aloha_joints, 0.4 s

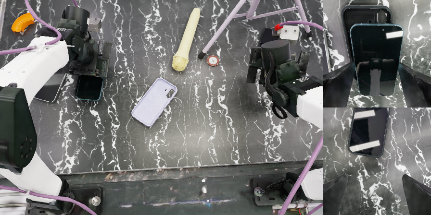R joints 16 79 38 -7 29 15, 327 -295 71, 68 -33 -65, -26 -94 20, 89. L joints -12 106 72 -37 -1 -2, 367 232 45, 32 -5 -95, -16 -99 0, 71. Camera -5 35 798, 32 -1 -95, -5 -100 -1
[-0.202, 1.845, 1.255, -0.652, -0.019, -0.039, 0.79, 0.275, 1.385, 0.659, -0.123, 0.514, 0.266, 0.99]

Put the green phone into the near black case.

[-0.202, 1.845, 1.255, -0.652, -0.019, -0.039, 0.34, 0.162, 1.572, 0.850, -0.197, 0.388, 0.374, 1.00]
